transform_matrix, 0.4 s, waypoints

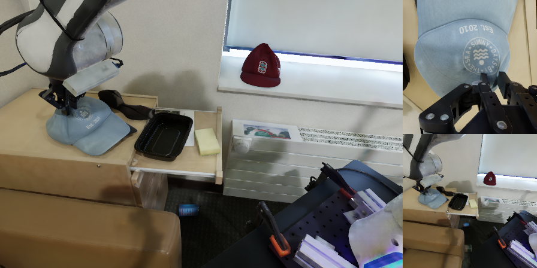R 702 413 64, 28 16 -95, -51 86 0, 18. Camera 64 394 418, 63 -45 -63, -54 -84 5
matrix: -0.812 -0.512 0.281 0.702 -0.485 0.859 0.165 0.413 -0.325 -0.002 -0.946 0.064; gripper: 0.018

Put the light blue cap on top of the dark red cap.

matrix: -0.815 -0.505 0.283 0.689 -0.478 0.863 0.163 0.394 -0.327 -0.003 -0.945 0.181; gripper: 0.000
